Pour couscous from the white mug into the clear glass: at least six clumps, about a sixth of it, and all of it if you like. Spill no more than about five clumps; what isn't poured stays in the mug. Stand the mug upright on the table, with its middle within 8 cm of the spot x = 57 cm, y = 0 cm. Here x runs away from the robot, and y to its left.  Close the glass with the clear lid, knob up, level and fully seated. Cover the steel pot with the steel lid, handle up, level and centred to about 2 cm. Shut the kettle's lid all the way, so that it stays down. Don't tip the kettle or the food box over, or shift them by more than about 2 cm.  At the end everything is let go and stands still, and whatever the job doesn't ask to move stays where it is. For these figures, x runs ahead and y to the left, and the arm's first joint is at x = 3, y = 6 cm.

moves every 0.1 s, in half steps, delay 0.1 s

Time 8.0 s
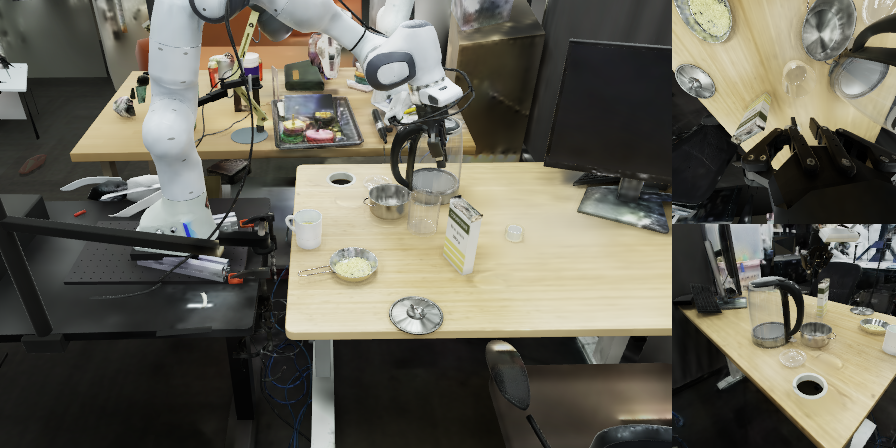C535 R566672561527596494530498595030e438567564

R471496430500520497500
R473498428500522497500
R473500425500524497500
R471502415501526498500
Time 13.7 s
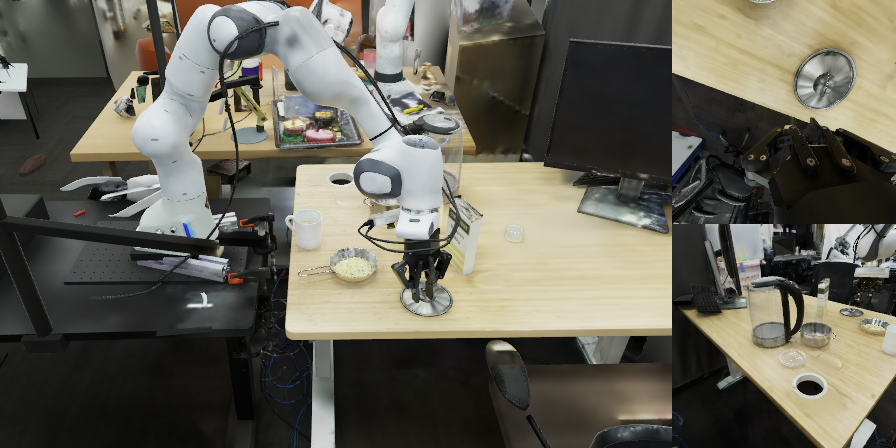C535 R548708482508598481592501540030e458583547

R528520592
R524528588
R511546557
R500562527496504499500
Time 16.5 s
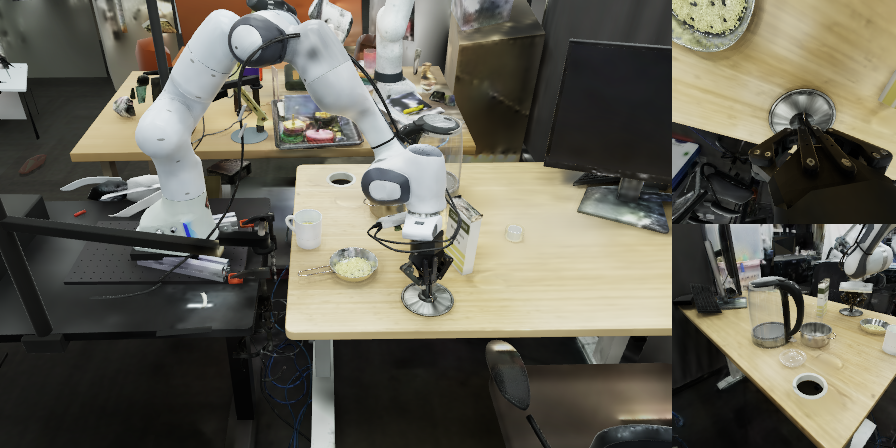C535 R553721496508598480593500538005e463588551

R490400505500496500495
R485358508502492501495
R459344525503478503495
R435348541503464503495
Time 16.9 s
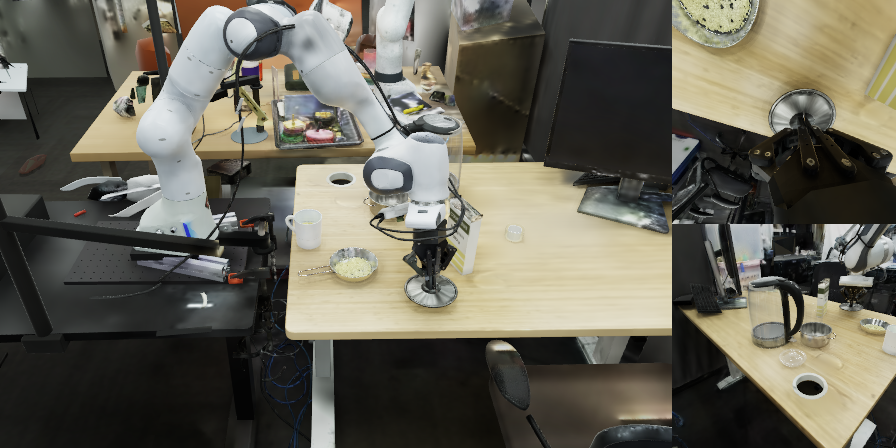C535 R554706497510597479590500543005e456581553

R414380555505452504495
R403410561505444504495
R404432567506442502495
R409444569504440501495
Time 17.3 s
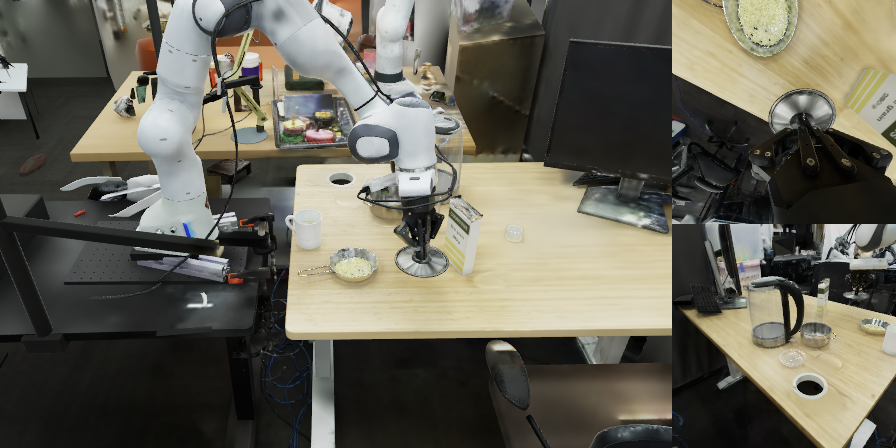C535 R545695503512598482579502561005e445572554

R419448570504440498495
R426448568503440497495
R432450565501440496495
R437450562501440496495
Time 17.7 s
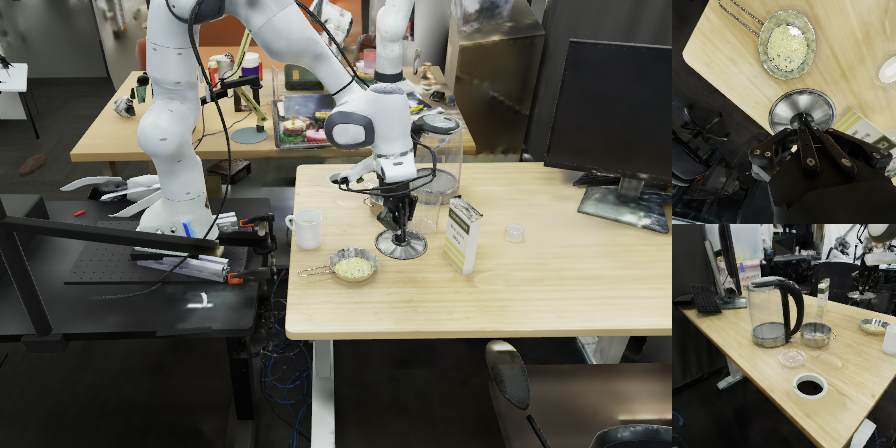C535 R535691514515598487559502581005e433565555

R443454562502440494495
R447456563502440494495
R453460565502440494495
R456462568504440493495
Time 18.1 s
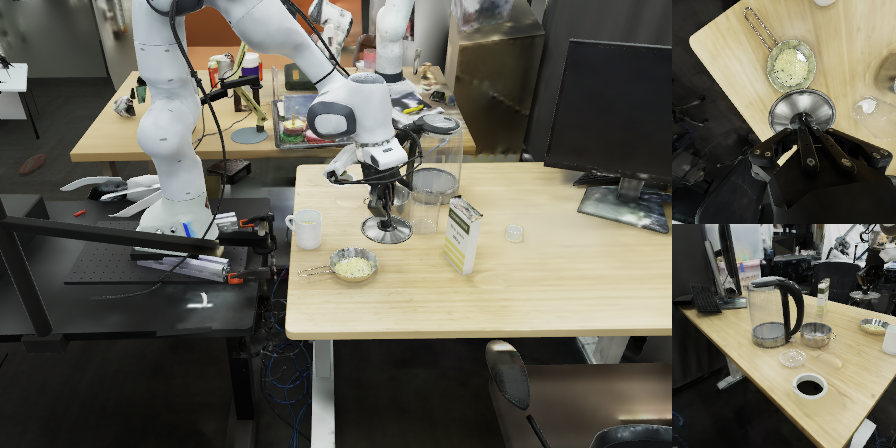C535 R528688523517598492532502595005e423562556

R462466570504442493495
R466468574504442493495
R471472576504442493495
R475474577504442493495
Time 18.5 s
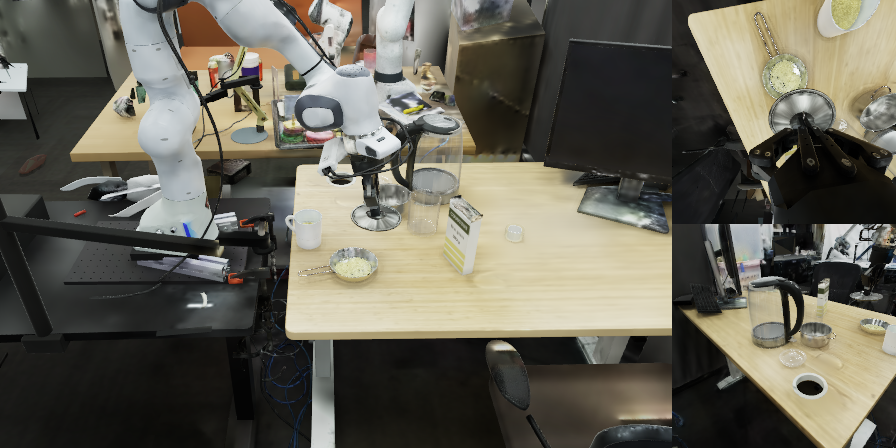C535 R523686533518598497504502600005e415560557

R478476576505442494495
R481478576505442494495
R484480579505442494495
R485482580504442495495
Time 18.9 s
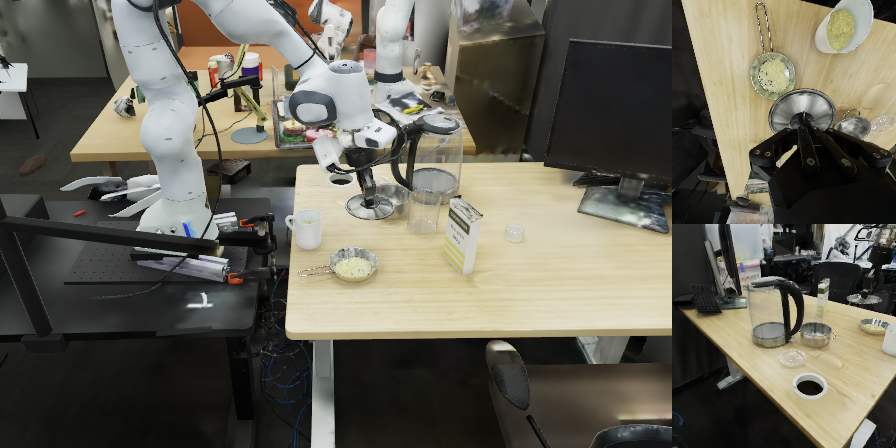C535 R520687544519598503476501597005e412559558

R488484580504442495495
R491488580505442497495
R494490583505442497495
R497492582507442498495
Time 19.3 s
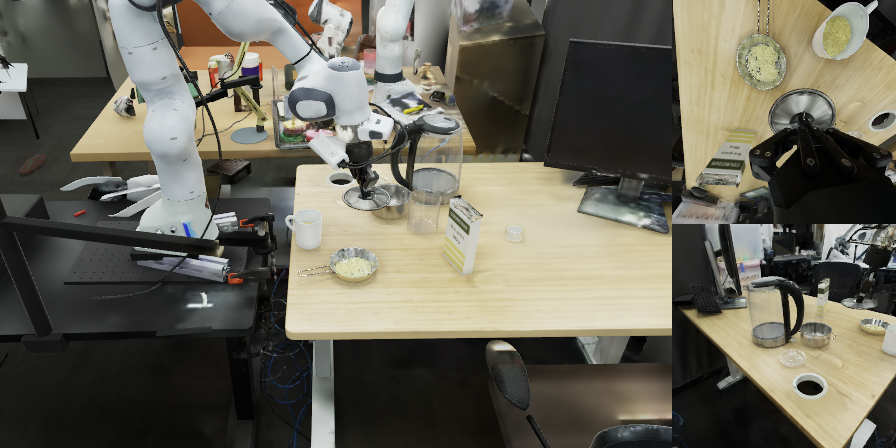C535 R518688556517598508449502586005e411559559

R501496584507442498495
R504500583507442498495
R511504582504442498495
R515506577504446498495
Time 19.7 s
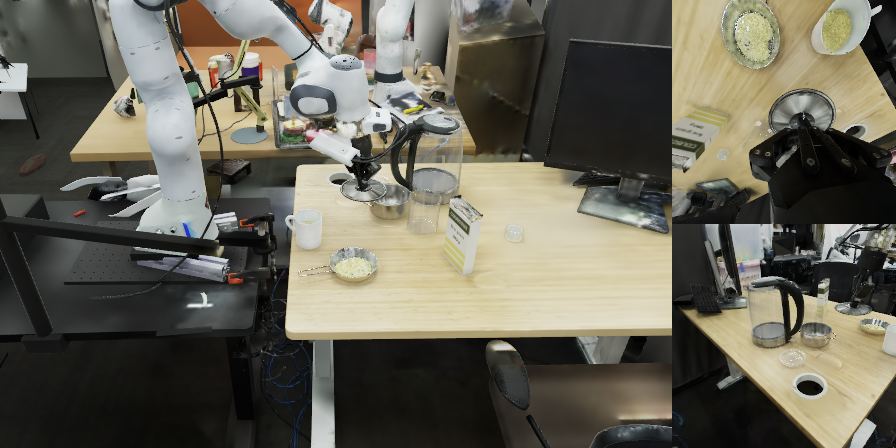C535 R517690568514598514427501568005e412559560

R519502560504458498495
R524500551506464500495
R525498544506470500495
R525496541506472500495
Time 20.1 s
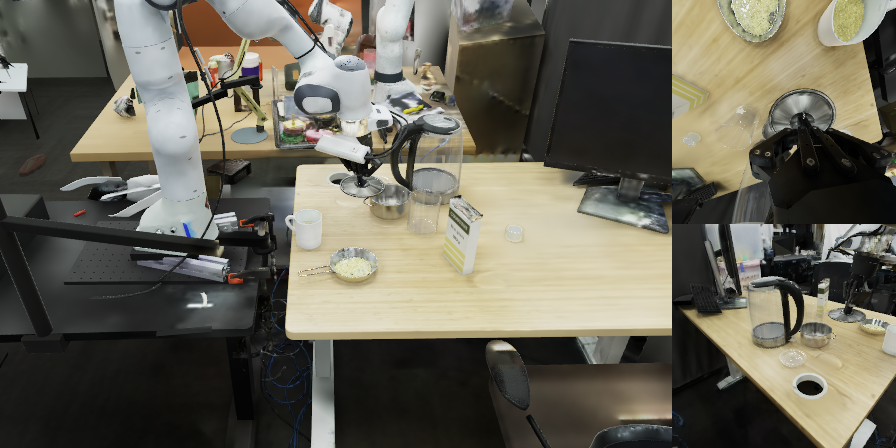C535 R517693576511598516415501553005e416560562

R525494538506476500495
R523492534506480500495
R521490524506486500495
R520488523506486500495
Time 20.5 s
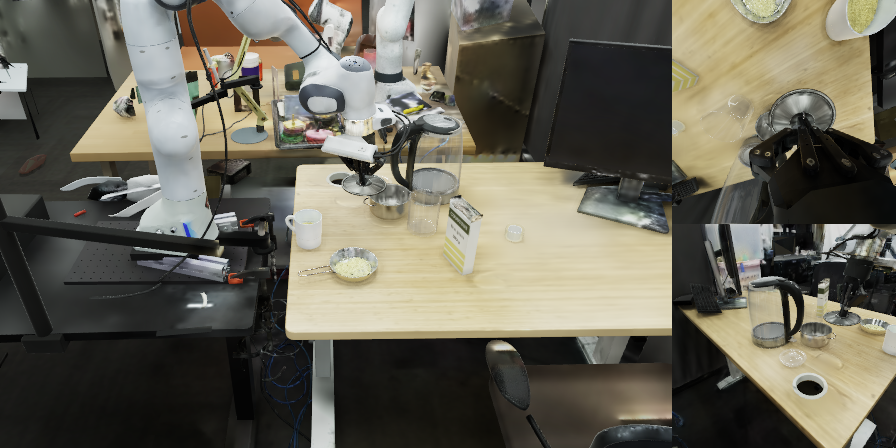C535 R518694580509598517411501545005e419560564

R519488524506486500495
R519488527506486500495
R519490530507486498495
R519488524507488498495
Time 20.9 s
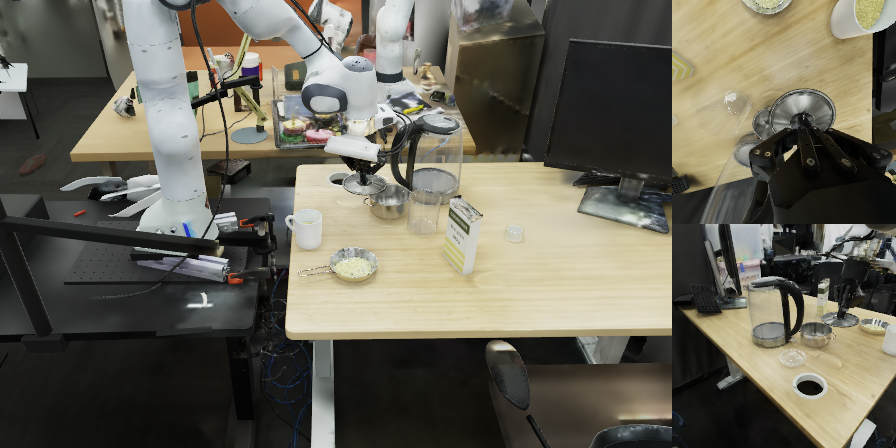C535 R519695582508598517408501540005e420561564

R517488517506492500495
R516486512506494500495
R518484510506496500495
R516482509507496498495
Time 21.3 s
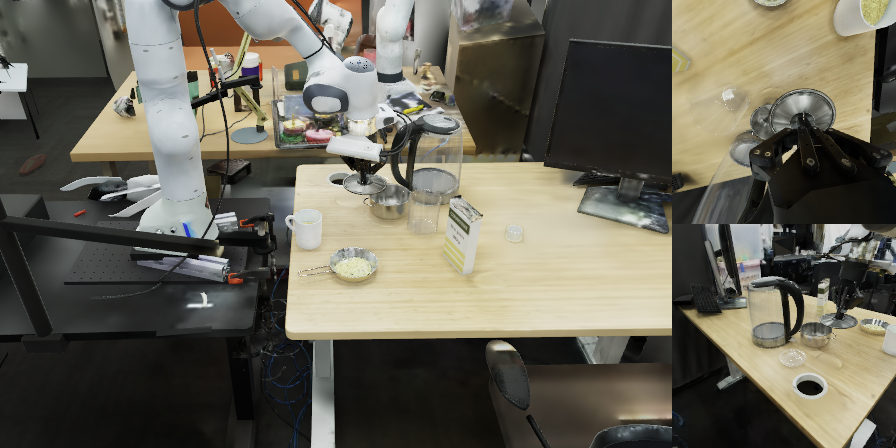C535 R519695583507598517408500538005e421561565

R515482510507496498495
R512484508506496500495
R507490504
R504494501
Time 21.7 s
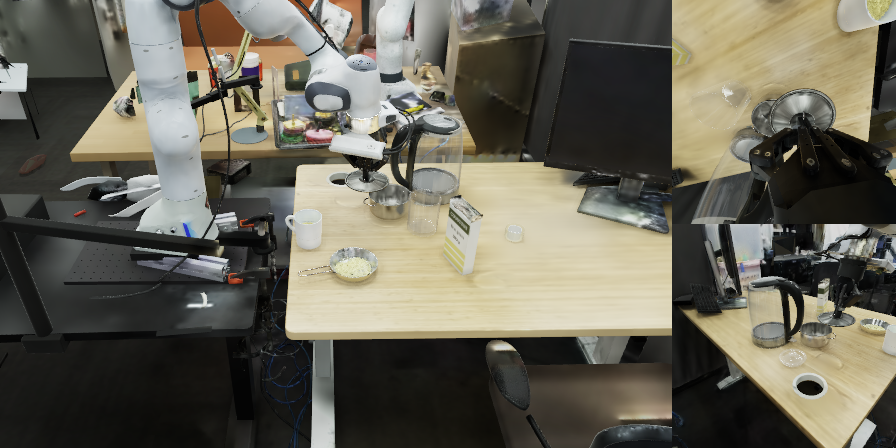C535 R521693585508598520407500537005e421561565

hold
R498502496
R498502496
R498502499
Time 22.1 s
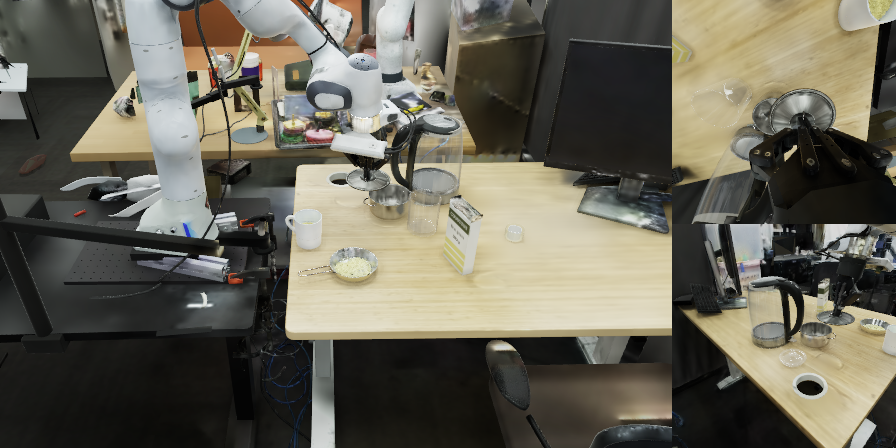C535 R521693584507598520407500536005e421561565

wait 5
R515512498
R532522497
R551532497
R565540496
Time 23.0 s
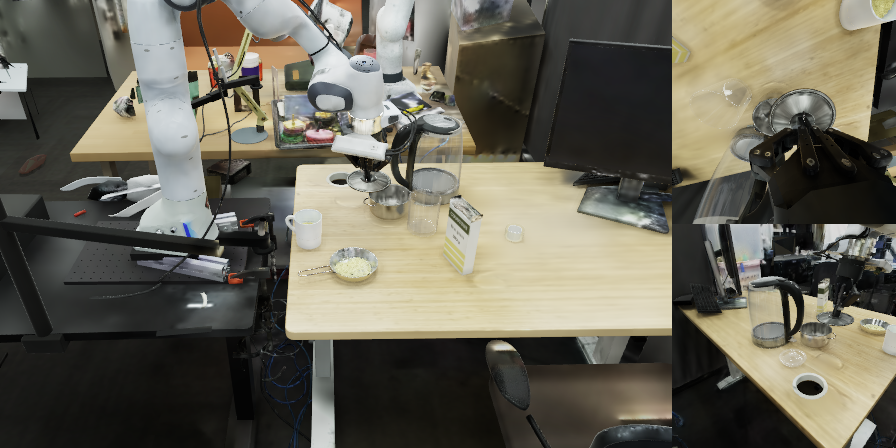C535 R523695584507598521407499537005e424562566

R568542499
R567544503
R560538510
R553534515
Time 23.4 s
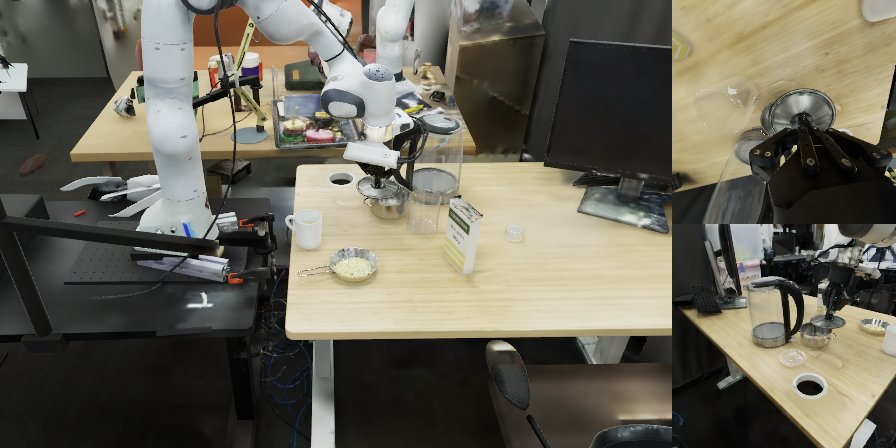C535 R530700585506598521407498537005e433565568

R545530516
R539528513
R530526508497500495495
R524526506497500495495
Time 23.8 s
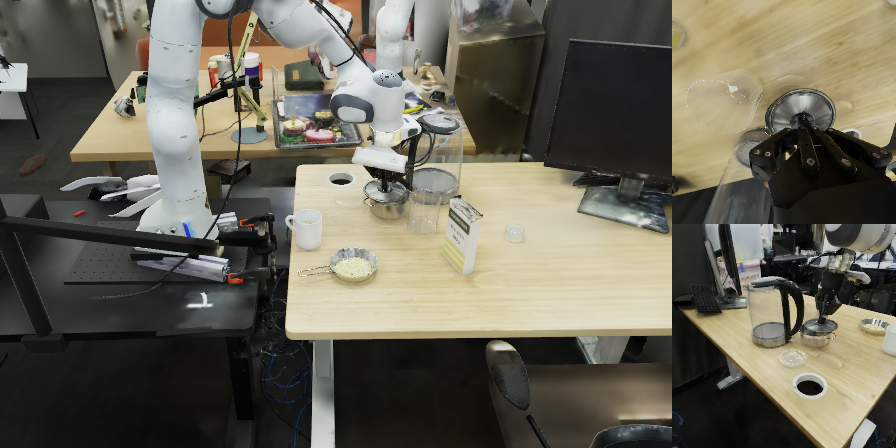C535 R534705587505598521407497536005e439568571

R520518502497500495495
R516512500
R514504499
R513502498
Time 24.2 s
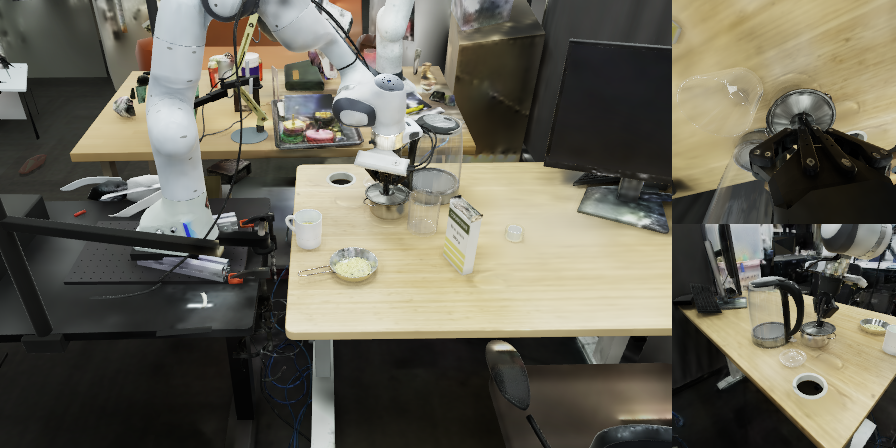C535 R535706588505598520407498536005e441569571

R513500498500500494514
R513500498500500494513
R510502498498500496513
R504502498
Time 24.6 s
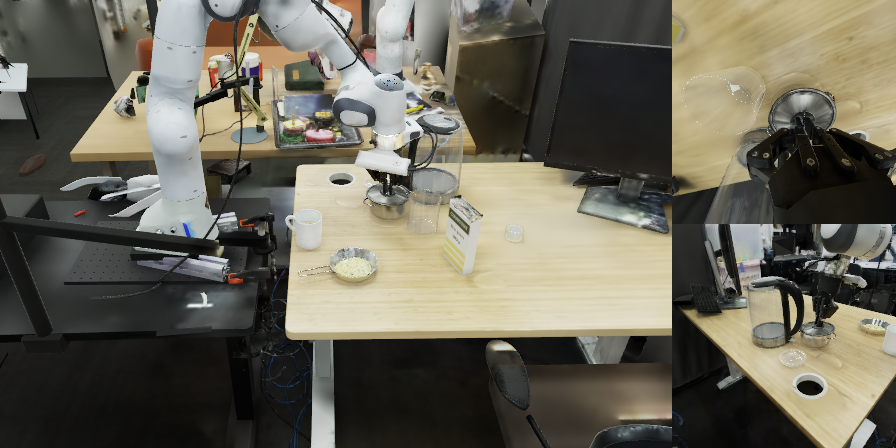C535 R536706588507598520407499536018e441569572

R501504498
hold
hold
hold
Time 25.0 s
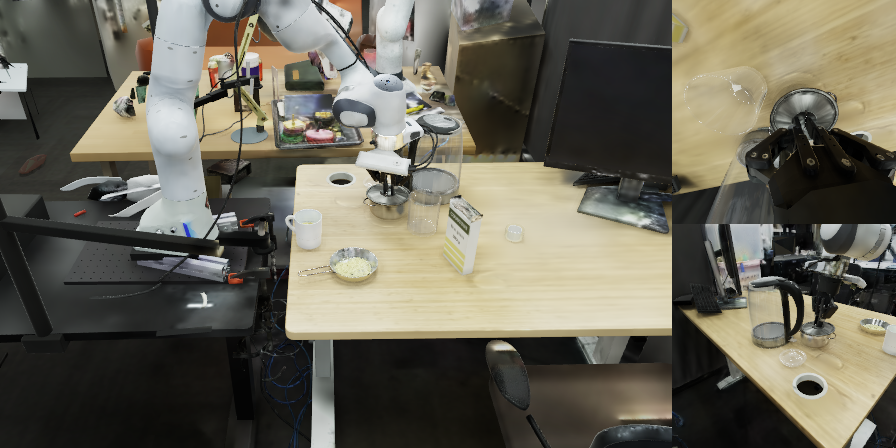C535 R537706587508598520407500536018e440569571

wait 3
R497478495
R494458489
R482424481499502502540
R467396474496506505540
R428388476488516514540
R393392483480526523540
